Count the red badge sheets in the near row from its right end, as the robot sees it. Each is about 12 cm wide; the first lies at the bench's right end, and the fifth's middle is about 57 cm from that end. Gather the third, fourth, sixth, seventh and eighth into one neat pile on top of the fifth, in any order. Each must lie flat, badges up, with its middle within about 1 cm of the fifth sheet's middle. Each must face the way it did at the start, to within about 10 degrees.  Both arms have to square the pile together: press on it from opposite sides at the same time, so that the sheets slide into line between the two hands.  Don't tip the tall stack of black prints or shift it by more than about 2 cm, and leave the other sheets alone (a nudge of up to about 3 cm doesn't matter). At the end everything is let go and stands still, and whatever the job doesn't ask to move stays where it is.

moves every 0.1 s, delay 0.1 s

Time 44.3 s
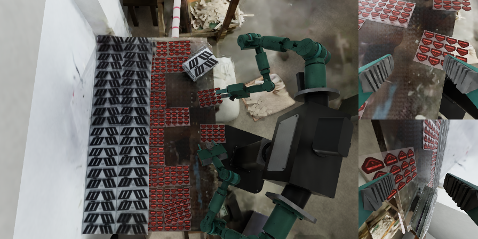C578 R564843364415553503447415502079e605783424 L541848286480579558595502531080e538805177

L448528454498502500500e468473447
L444523447e472468445
L443516443499499499500e476464444
L444509441500498499500e482461446
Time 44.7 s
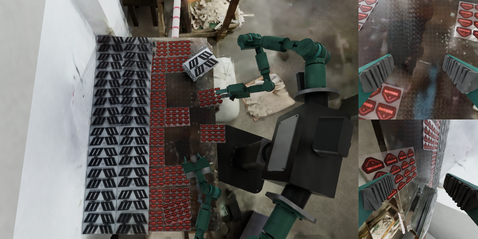C578 R564843364415553503447415502079e605783424 L517860264482581556596502528080e524792152

L447501442501496500500e488461450
L453496447501496500500e493464457
L462493455502496500500e497469465
L472493466502496500500e500476474
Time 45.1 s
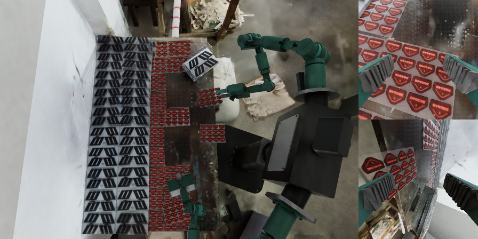C578 R564843364415553503447415502079e605783424 L496861240480580557595501532080e519776133

L483495480e500486486
L494498493e500495495
hold
hold
